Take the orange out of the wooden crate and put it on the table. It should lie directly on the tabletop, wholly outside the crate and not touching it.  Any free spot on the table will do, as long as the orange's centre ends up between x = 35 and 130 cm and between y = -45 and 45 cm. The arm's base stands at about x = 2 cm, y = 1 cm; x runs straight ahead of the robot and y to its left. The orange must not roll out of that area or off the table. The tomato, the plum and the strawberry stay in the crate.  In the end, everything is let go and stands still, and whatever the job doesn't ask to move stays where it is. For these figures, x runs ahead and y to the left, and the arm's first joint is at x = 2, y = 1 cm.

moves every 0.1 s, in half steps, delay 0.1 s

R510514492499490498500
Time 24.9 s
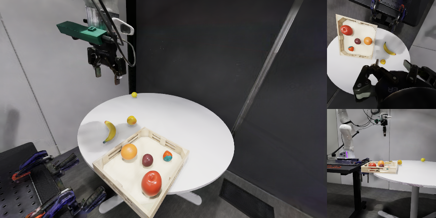C528 R446543370491599510407489536084e383439272

R521528481499482498500
R535548469499468496500
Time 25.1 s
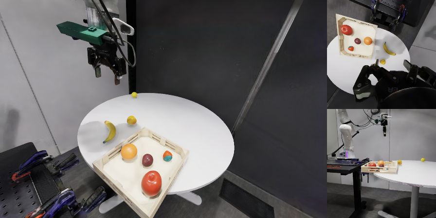C528 R446543369491599509407489534084e384439272

R551564459500460494500
R548560464500464494500
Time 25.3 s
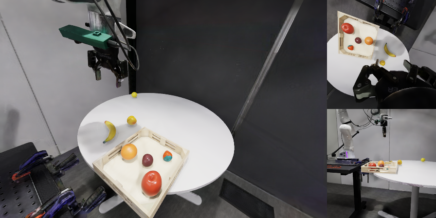C528 R449547366491599508404489524084e385439273

R548564464500462494500
R550568464501458491500
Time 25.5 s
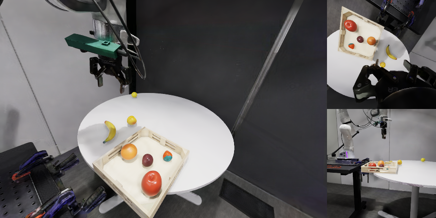C528 R451551364490599507402489518084e387439275

R544558470501464491500
R545564466501462491500
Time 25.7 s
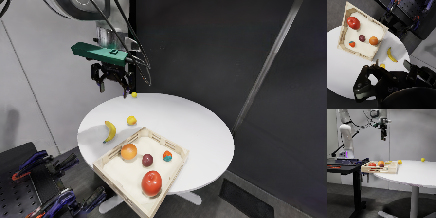C528 R455557361491599506401491506084e389439277

R547568465501458491500
R540560470502464493500
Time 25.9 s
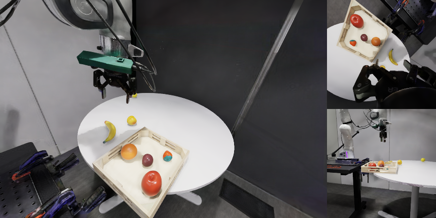C528 R457560360492600505400492499084e390439278

R542566469500462494500
R544572468499458492500
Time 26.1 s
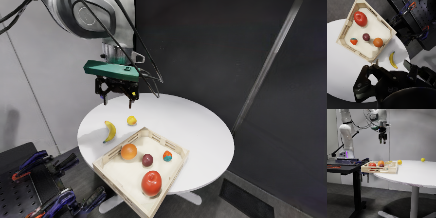C528 R459565358492600504401492490084e392439281

R539562472499464492500
R539570472499462492500
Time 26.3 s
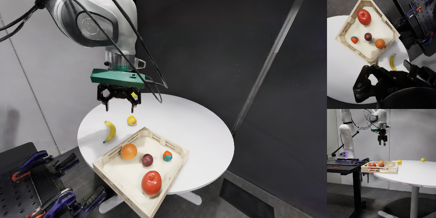C528 R462569356493600503402493480084e394440283

R539576472501458491500
R536566476502462493500
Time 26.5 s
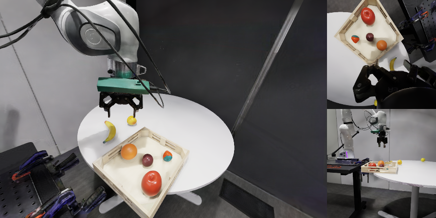C528 R464574354494600502404494471084e397440287

R534574476502460493500
R531576480502460493500
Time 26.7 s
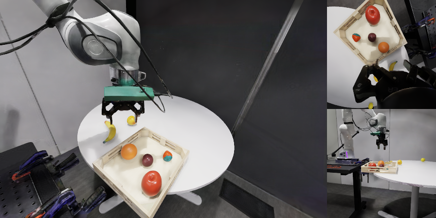C528 R466581351495600501409496459084e400442291

R526570484502464493500
R521566488502468495500
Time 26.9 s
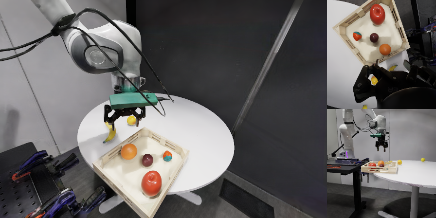C528 R468586350496600500413497450084e402443294

R516558492502472495500
R513550495503476497500
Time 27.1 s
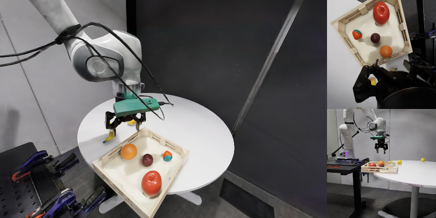C528 R469590349497600499416497445084e404444297

R511540496503480497500
R510532498503484497500
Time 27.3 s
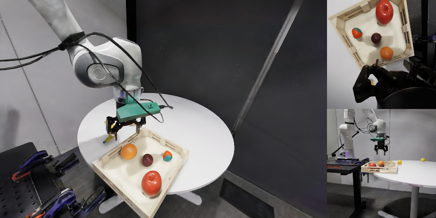C528 R469593349498600499420497441084e406445299

R509526501505486496500
R508522503505488496500
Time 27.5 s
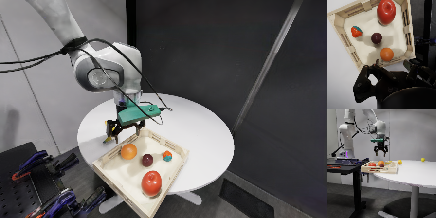C528 R470596348498600498422497437084e407446301

R508520503505490496500
R505516502503492497500
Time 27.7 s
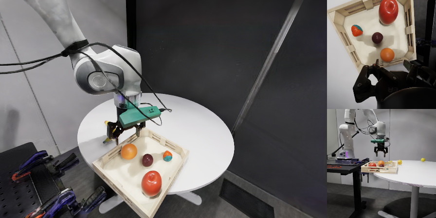C528 R470598348498600498424498435084e408447302

R505516502503492497500
R505514502504492499500
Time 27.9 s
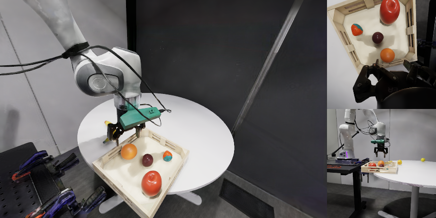C528 R470599348499600498425498433084e408447303

R505510502504494499500
R507506502506496498500
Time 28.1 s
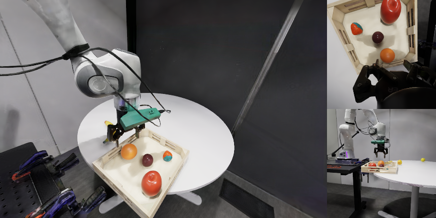C528 R470600348499600498426498432084e409448304

R508502503
R508500503
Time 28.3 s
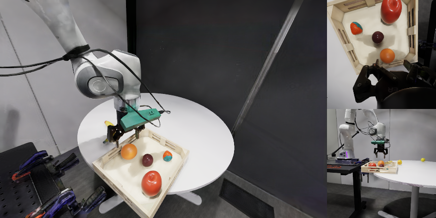C528 R470600348499600498427498432084e409448304

R506500504
R506500504
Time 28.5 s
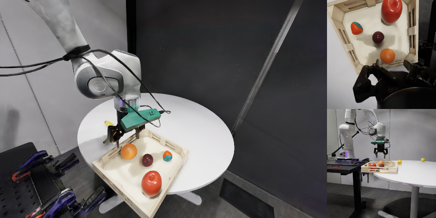C528 R470600348499600499427498432084e409448304

hold
hold
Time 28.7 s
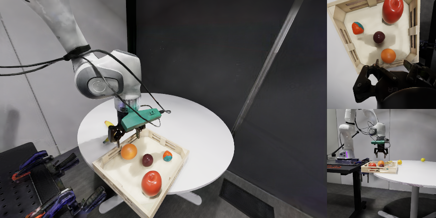C528 R471600349500600500427500431084e409448304

hold
hold
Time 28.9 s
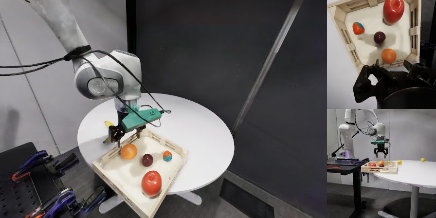C528 R471600349500600500427500431084e410448304

hold
hold
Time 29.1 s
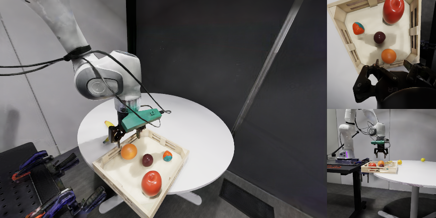C528 R471600349500600500427500431084e410448304

hold
R500518500
R501538502
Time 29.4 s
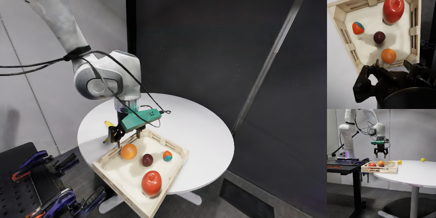C528 R471601349500600501427500431084e410448304

R501558502
R502568499
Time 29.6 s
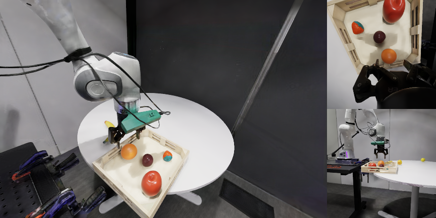C528 R470603349500600501427501431084e411449306

R504566500
R508550503
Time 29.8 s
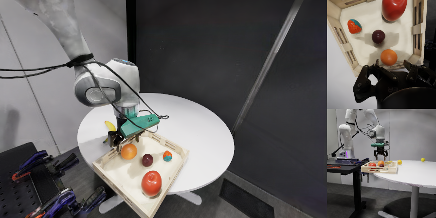C528 R469609348500600501427501431084e414452309

R509540507
R510532509
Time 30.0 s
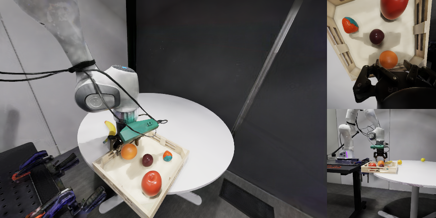C528 R469611348500600500427500431084e415453310

R510528509
R510526509
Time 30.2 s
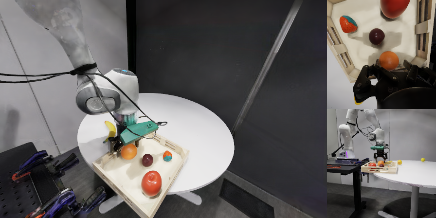C528 R469614348500600500427500431084e417455312

R510524509
R510524509
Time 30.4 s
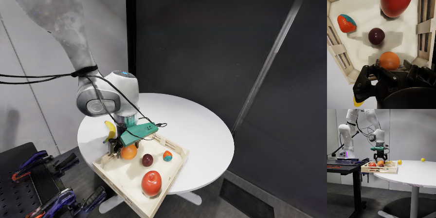C528 R469615348500600500427500431084e418455313

R510524509
R509520507
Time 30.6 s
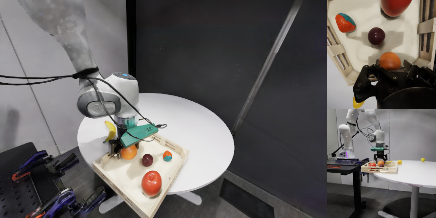C528 R470616348500600500427500431084e419456313

R509514507
R509508507
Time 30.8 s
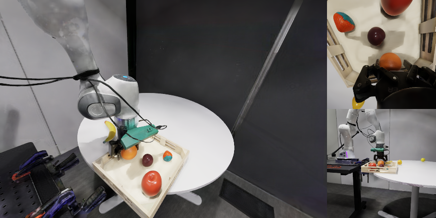C528 R470618348500600500427500431084e419457314

R507504508
R507502508
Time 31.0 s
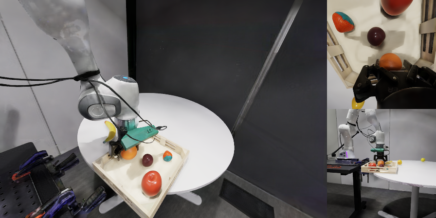C528 R470618348500600500427500431084e420458314

R505502507
R504504505
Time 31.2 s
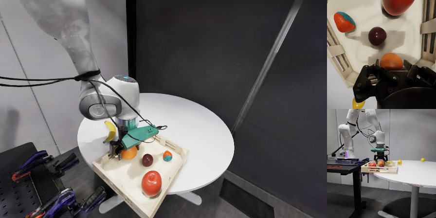C528 R470618348500600501427501431084e420458314

R501502502498500501460
R500502500498500501460
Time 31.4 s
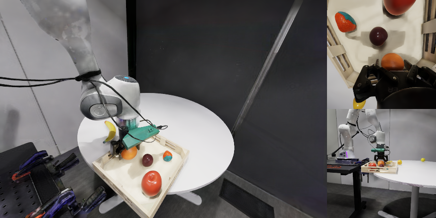C528 R471618349500600501427501431083e420458315

R497500499498500501460
R497498499498500501460
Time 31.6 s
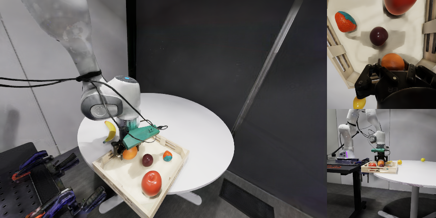C528 R471619349500600501427501431069e420458315

R497500497498500501460
R495500498498500501460
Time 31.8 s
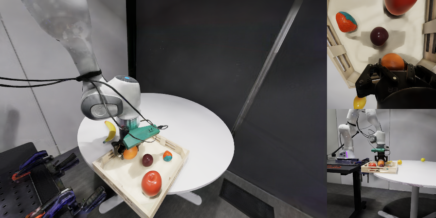C528 R471619349500600501427501431068e420458315

R495500498498500501460
R495500498
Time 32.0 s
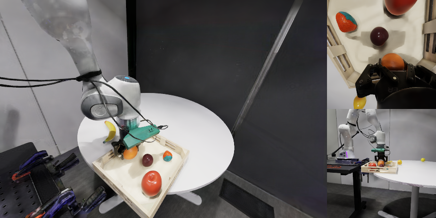C528 R471618349501600501427501431068e420458315

R495500498
R495500498
R495500498
R495500498
R495500498
R495500498
R495500498
R497500497
R497500497
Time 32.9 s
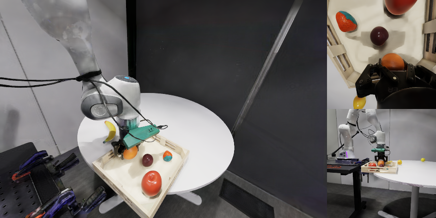C528 R471618349501600501428501431067e420458315

R497500497
R499500496
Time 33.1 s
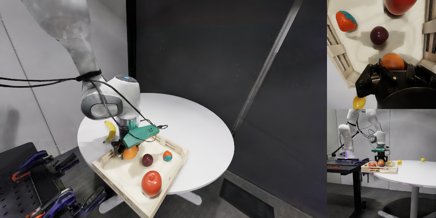C528 R471618349501600500428501431067e420458315

R499500496
R499500496
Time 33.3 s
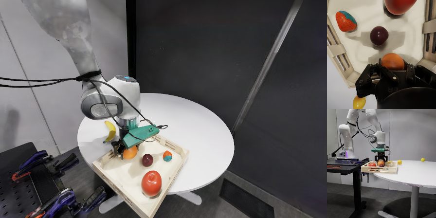C528 R471618349501600500427501431067e420458315

R499500496
R499500496
